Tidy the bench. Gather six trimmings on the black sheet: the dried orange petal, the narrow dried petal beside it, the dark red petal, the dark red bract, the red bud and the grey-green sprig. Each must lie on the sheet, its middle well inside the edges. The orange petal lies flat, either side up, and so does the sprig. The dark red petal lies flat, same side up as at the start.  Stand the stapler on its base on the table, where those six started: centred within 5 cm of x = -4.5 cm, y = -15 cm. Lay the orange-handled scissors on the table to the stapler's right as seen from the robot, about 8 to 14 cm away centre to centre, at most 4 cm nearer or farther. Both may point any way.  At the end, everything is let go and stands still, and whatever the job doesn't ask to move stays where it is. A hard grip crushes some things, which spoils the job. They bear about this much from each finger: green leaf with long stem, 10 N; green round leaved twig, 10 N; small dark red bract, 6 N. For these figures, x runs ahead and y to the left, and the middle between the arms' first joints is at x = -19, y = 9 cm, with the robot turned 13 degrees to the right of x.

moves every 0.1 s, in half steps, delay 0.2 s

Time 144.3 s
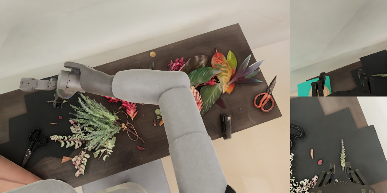C574 R413734311451587500501500600025e518645295 L361694304494556583600503505072e394684182

R587414444498510498500
R602444439499510496489
R609464436498510498489
R616490431497510495493e607502468
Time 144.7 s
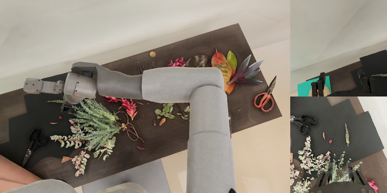C574 R430715302455589505509499600028e539644296 L361694304494556583600503505072e394684182

R618504434497510495500e604486466
R619518436499510494500
R620528432497510493500
R614546431495510493500
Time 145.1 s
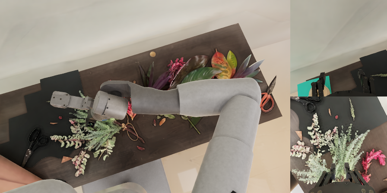C574 R454713290459591508517499599020e560644289 L361694304494556583600503505072e394684182

R611560437497512493500
R602578439496512491500e562482450
R596592442494510491500e547488456
R580600451495508493500
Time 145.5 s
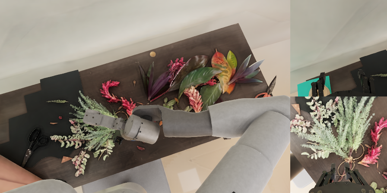C574 R476723278463592511525499597020e578642277 L361694304494556583600503505072e394684182

R571606456495506495500
R553586467
R541566477
R520534489
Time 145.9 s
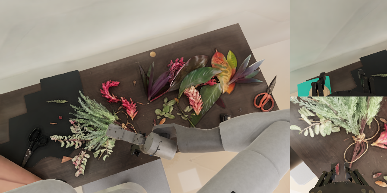C574 R491742270466594511529499596020e583642271 L361694304494556583600503505072e394684182

R508512491
hold
hold
hold
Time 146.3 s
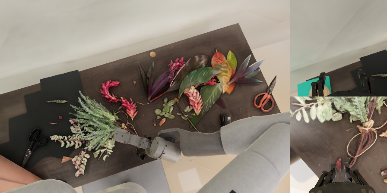C574 R495748268468594510529500596020e584643270 L361694304494556583600503505072e394684182

hold
R500510498500502500500
R503520496
R503524494
R501524496
R500518498
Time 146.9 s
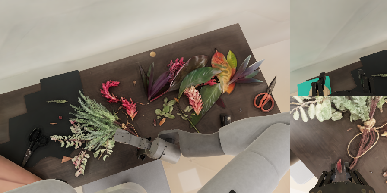C574 R495751268467594511530500595020e583644270 L361694304494556583600503505072e394684182

R502512498
R502506498
R501502496
R501504496500502500489
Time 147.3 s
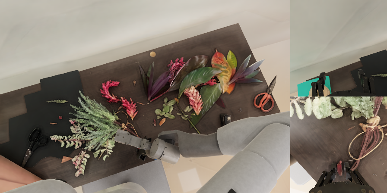C574 R495754268468594511530500595020e582646270 L361694304494556583600503505072e394684182

R501506496500502500489
R502504498500500500494
hold
R502496500
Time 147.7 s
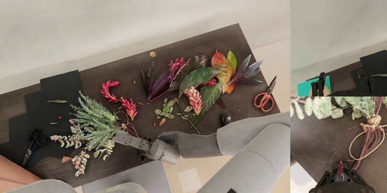C574 R494754267467594511531500595011e582646270 L361694304494556583600503505072e394684182

R502488500
R494468513
R483454529
R485466526
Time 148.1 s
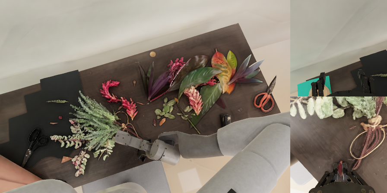C574 R495753267468594510531500595011e582646270 L361694304494556583600503505072e394684182

R494486511
hold
hold
hold
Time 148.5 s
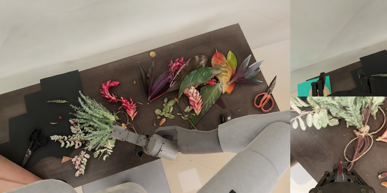C574 R492748270467594511531500595011e583644271 L361694304494556583600503505072e394684182

R485466505
R470434511
R445406523503496505500
R434392527503492507500
R415394534504488509500
R404402538504488509500
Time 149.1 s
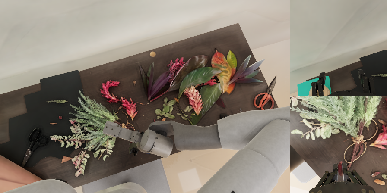C574 R486734272468594509530501596011e581643273 L361694304494556583600503505072e394684182

R389418539504488509500
R380432546506488509500
R376452545504488509500
R374466547503488509500
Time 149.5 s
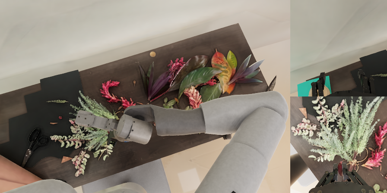C574 R467716278462592507521501598011e570644283 L361694304494556583600503505072e394684182

R372488544501488508500e391484554
R372502546503488509500e388474547
R382530546505488505500
R387548541503488505500
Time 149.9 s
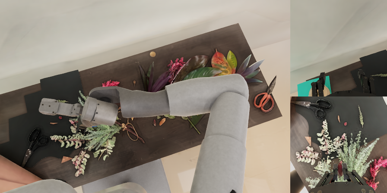C574 R440712287456590504512502599011e548645293 L361694304494556583600503505072e394684182

R403576531499488504500
R415592532501490506500
R437610525501490504500
R448620519500490502500
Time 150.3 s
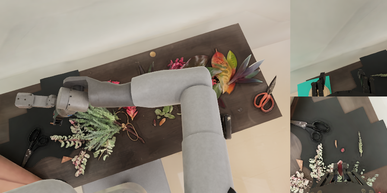C574 R417723294451587501503500600011e528645296 L361694304494556583600503505072e394684182

R461612513
R470596511e439548457
R479568506e458540462
R486546500
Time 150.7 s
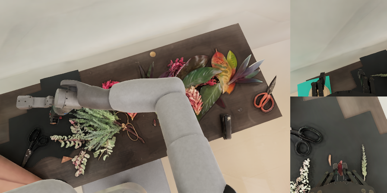C574 R407745299449586498497500600011e512650291 L361694304494556583600503505072e394684182

R490520500500500502512
R498508500500500502512
R500502500500500500509
hold
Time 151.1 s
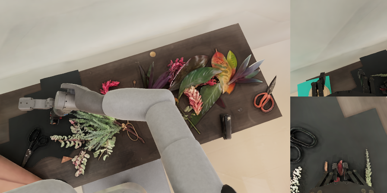C574 R404752299449586498497500600017e506655286 L361694304494556583600503505072e394684182

hold
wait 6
R511474498
R523446498
R534410504500488500500
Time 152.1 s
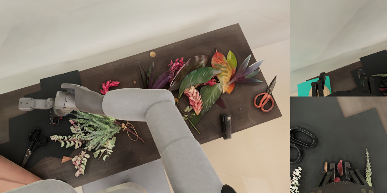C574 R404752298449586498497500600022e508654287 L361694304494556583600503505072e394684182

R540388501500474498500
R554378504502462498493
R568382504505454497493e562414542
R594404509507450495495e570418531
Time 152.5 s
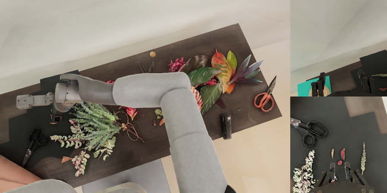C574 R412734297451587490483502599021e518645295 L361694304494556583600503505072e394684182

R606420501505452497500
R624456502505452495500
R630480499505450495500
R635506498505452493500
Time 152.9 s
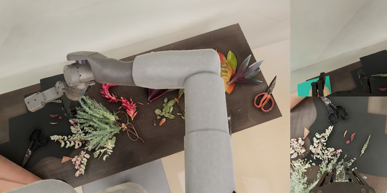C574 R432716296461589476448500586016e532628301 L361694304494556583600503505072e394684182

R633518497505452495500e569490490
R633528493505452497500e568502486
R630534491503452496500
R628542488503452494500
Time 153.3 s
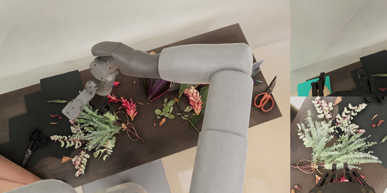C574 R460718295475591468420500560016e545621300 L361694304494556583600503505072e394684182

R623548492505452497500
R619560491504452499500
R614570490504454499500e538524482
R602578488502468498500e534536482
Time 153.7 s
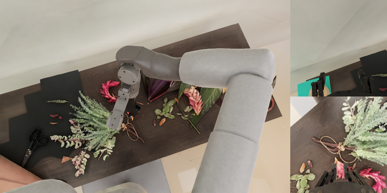C574 R486727294491593465403500526016e555622297 L361694304494556583600503505072e394684182

R588584487500480500500
R567570490498492500500
R548556490
R523528496
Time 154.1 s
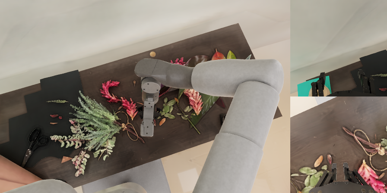C574 R505743293499594466400500503016e561627294 L361694304494556583600503505072e394684182

R509508496
hold
hold
R502510498500496500500
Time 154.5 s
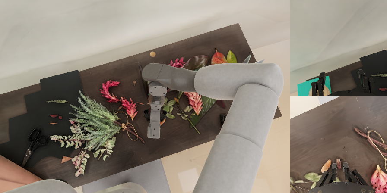C574 R510749292499594466400500503016e562630293 L361694304494556583600503505072e394684182

R505520497500492500500
R501524494
R501524494
R501516496
R500510498
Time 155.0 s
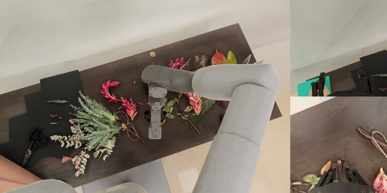C574 R510752292500594466400500500016e560631294 L361694304494556583600503505072e394684182

R498506500
hold
R500504498500500500493
R500506498500500500493
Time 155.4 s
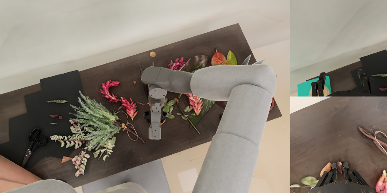C574 R511754292500594466400500500015e559633294 L361694304494556583600503505072e394684182

R500504498
hold
R498494498
R498486498
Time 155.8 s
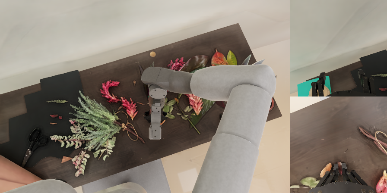C574 R511754292500594466400500500008e559633294 L361694304494556583600503505072e394684182

R487468502
R477456506
R479470506
R491490504
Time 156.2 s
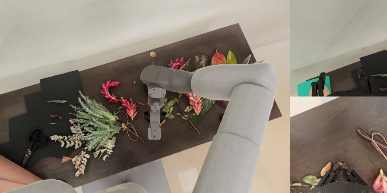C574 R510750292501594465400501500008e560631294 L361694304494556583600503505072e394684182

hold
hold
R482466499
R464434498
R438408503499518504500
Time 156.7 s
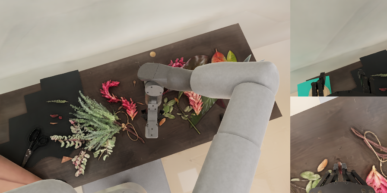C574 R507747292501594465400501500008e560629294 L361694304494556583600503505072e394684182

R427396501497534504500
R412402503498542502500
R398410500495548503500
R389426498495548503500e482496509
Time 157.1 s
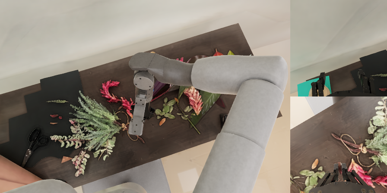C574 R495729291494593464402501519008e561622295 L361694304494556583600503505072e394684182

R381438497495548503500
R372456491495548505500
R369470493497550506500
R370488491495550505500
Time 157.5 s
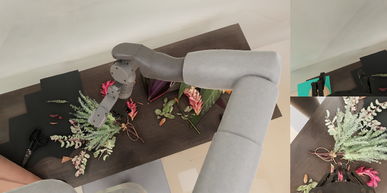C574 R471714291478591466416501555008e556621297 L361694304494556583600503505072e394684182

R370500489495548507500
R372526489495550507500e437584499
R378544488495550505500e435604486
R392572481493550507500
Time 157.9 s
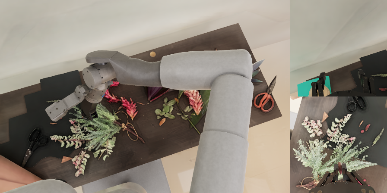C574 R444713291462589475444499583008e545629299 L361694304494556583600503505072e394684182

R402588482495550507500
R426608485495548505500
R436616482495546507500
R456610482493528503500
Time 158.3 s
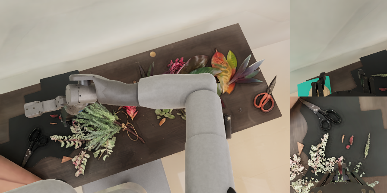C574 R422728291451587491478498598008e532651293 L361694304494556583600503505072e394684182

R465596481494512501500
R474566495e461530469
R485546493
R491520496498500500515
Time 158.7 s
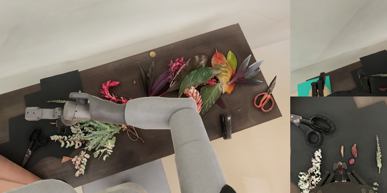C574 R413748289448585498496500600008e524665283 L361694304494556583600503505072e394684182

R496506499500500500515
R498500500500500500509
hold
hold
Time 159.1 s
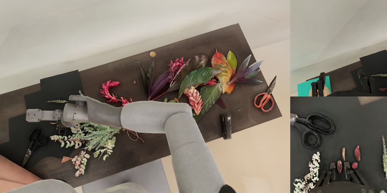C574 R412752289449586498497500600022e521667280 L361694304494556583600503505072e394684182

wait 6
R510472500
R522444500
R535406506502490500500
R548384505502482498500
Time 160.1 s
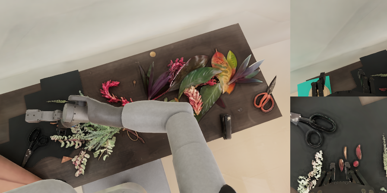C574 R413749288449586498496501600022e523666282 L361694304494556583600503505072e394684182

R561376511504476499508
R574382509503470496508
R597402513505468495505
R611416516507466495500
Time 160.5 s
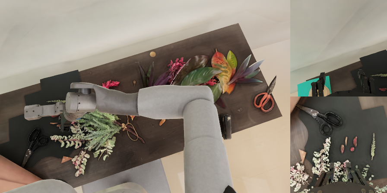C574 R424726287452587489482502598027e535655290 L361694304494556583600503505072e394684182

R627446515505466493491
R634466514507468493491
R640490511505470493494e601452471
R641500509505468495500e596466460
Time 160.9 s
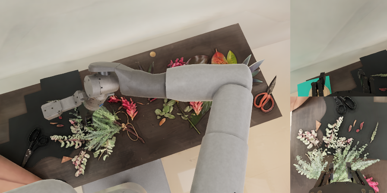C574 R448712289459589480457500590024e553636295 L361694304494556583600503505072e394684182

R639516505503470494500
R639524505503470494500
R633542504503468494500
R629558505505470495500
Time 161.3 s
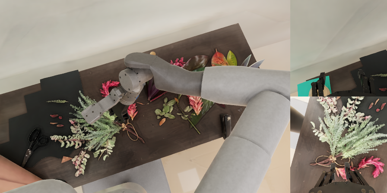C574 R477713290468591475436499577021e571628288 L361694304494556583600503505072e394684182

R615580502505470495500
R606596501503470494500
R586606497501478494500
R574610497501488496500e497540491
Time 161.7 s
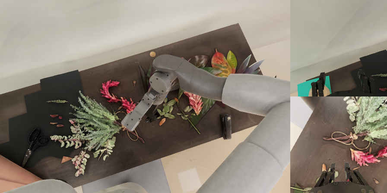C574 R501726292478593472419498558021e580627281 L361694304494556583600503505072e394684182

R552590493498494498500e497540493
R538570493
R515536497
R507512495
